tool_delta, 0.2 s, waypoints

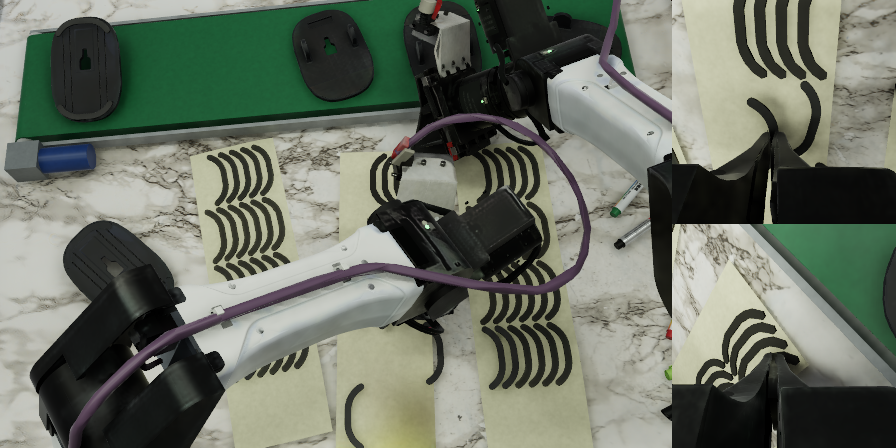R 15 834 430, -76 64 12, 58 59 57, 0. L -13 823 264, -15 88 45, 98 18 -2, 4. Camera 852, -9 92 38, 100 9 0

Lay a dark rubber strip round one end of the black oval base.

R494504503497498501500 L509499490499503498496
